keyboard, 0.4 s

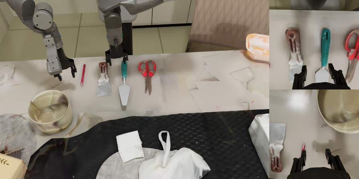R -281 665 612, 8 99 -13, -96 4 -27, 46. L -84 680 705, -2 99 15, 99 -1 15, 53. Camera 771, -1 78 63, 100 1 0

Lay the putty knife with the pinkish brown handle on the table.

L> d107 r7 s13 k2 q5 l1
